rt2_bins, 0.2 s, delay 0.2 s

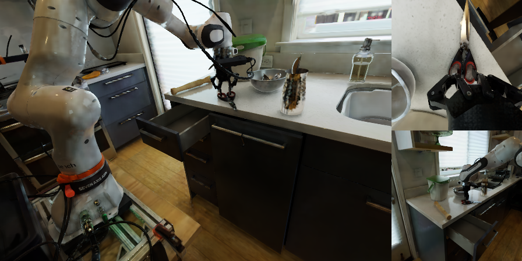R 677 -39 23, -2 -2 -100, -74 67 0, 42. Camera -81 -571 368, 60 62 -50, 66 -74 -13

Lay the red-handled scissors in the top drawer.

0 128 128 128 128 128 128 133
